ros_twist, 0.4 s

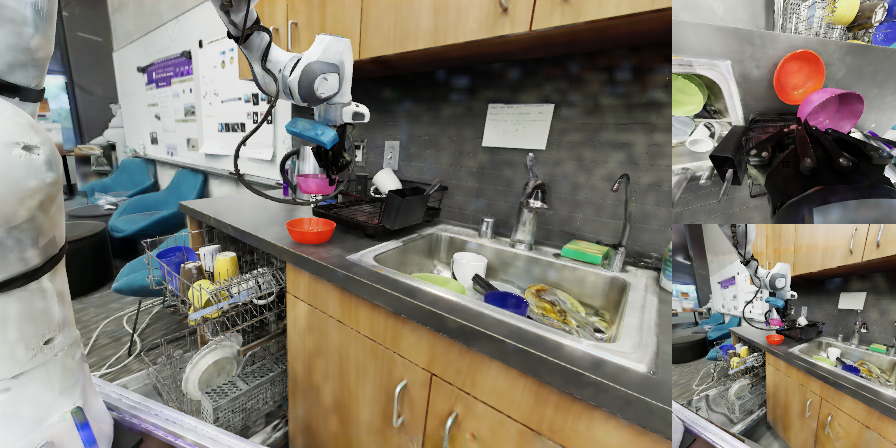R 664 -103 169, 32 11 -94, 34 91 22, 6. Camera -163 -405 296, 91 31 -27, 33 -94 3

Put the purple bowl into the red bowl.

twist: {linear: {x: -0.031, y: -0.006, z: -0.075}, angular: {x: 0.00, y: 0.01, z: -0.01}}
gripper: {position: 0.000}
